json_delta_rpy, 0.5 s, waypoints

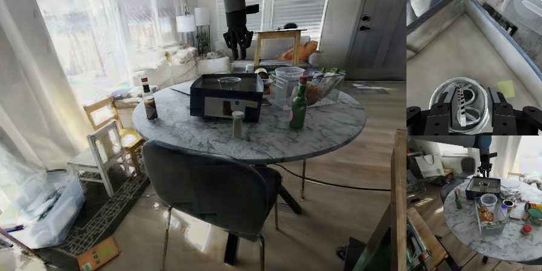R 710 -163 225, -3 -17 -98, -98 18 0, 30. Camera 277 586 334, 58 -66 -49, -77 -63 -7

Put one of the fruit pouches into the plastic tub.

{"arm": {"position": {"x": -120.3, "y": -144.0, "z": -11.6}, "rotation": {"roll": 6.6, "pitch": 3.2, "yaw": 28.5}, "grip": 0.35}}
